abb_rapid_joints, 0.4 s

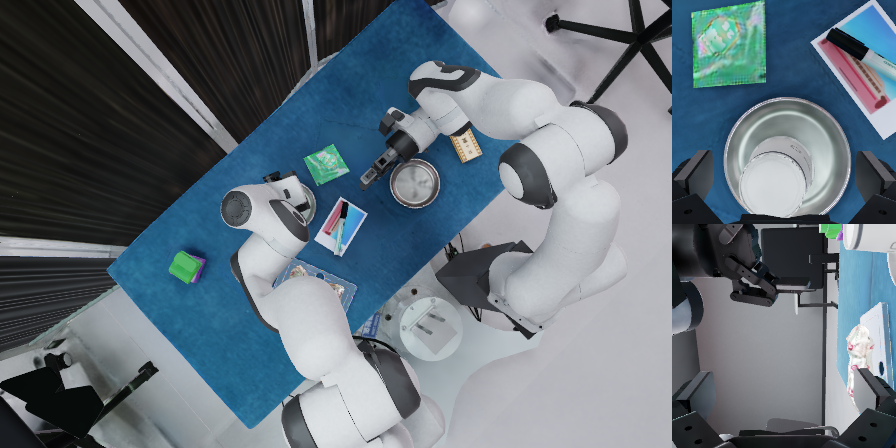R joints -20 29 7 -131 73 87 -115, 444 -98 161, -4 100 0, 0 0 -100, 85. L joints -8 14 -7 -126 -25 140 69, 533 59 141, -3 -31 -95, -94 32 -8, 85. Camera 312 105 1496, 8 -6 -99, -67 -74 0
T_ROB_R: MoveAbsJ [-20.3,29.3,6.6,-130.8,73.5,87.1,-114.9], vmax, fine, tool0;
T_ROB_R: g_MoveTo 84.7;
T_ROB_L: MoveAbsJ [-8.3,14.1,-7.1,-125.7,-25.1,140.3,69.0], vmax, fine, tool0;
T_ROB_L: g_MoveTo 84.6;

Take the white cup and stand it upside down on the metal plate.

T_ROB_R: g_MoveTo 84.9;
T_ROB_L: MoveAbsJ [-18.1,20.8,0.8,-120.1,-0.5,140.8,51.6], vmax, fine, tool0;
T_ROB_L: g_MoveTo 84.8;
